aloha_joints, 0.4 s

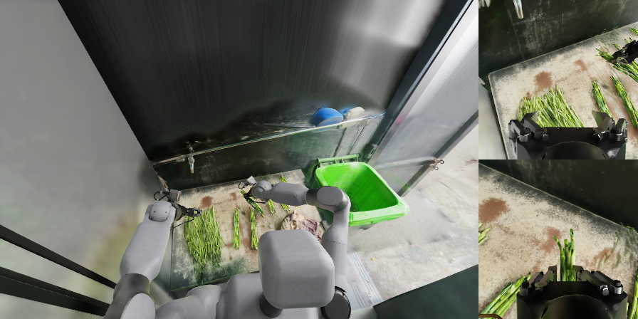R joints -130 -72 84 86 129 -30 19, 622 46 106, 43 31 -85, 62 -78 3, 24. L joints 47 67 -11 -119 -133 33 24, 409 320 332, 51 -17 -84, -27 -96 3, 88. Camera -84 74 1210, 69 0 -73, -4 -100 -4
[0.818, 1.162, -0.186, -2.085, -2.323, 0.575, 0.414, 1.00, -2.273, -1.248, 1.461, 1.497, 2.257, -0.527, 0.328, 0.27]

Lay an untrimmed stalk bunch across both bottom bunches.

[0.818, 1.162, -0.186, -2.085, -2.323, 0.575, 0.414, 1.00, -2.218, -1.309, 1.404, 1.666, 1.846, -0.474, -0.070, 0.15]
